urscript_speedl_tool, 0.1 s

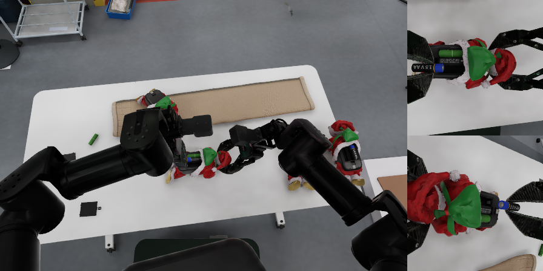R 66 863 287, -63 77 -11, -17 0 99, 47. L -54 793 273, 21 98 -6, 5 -7 -100, 13. Camera 922, 1 91 41, 100 -1 0

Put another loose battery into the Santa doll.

speedl(in_tool([0.000, 0.000, 0.000, 0.00, 0.00, 0.00]), a=5) # right
rq_move(247) # right
speedl(in_tool([0.061, 0.004, 0.044, -0.01, 0.01, 0.04]), a=5) # left
rq_move(255) # left
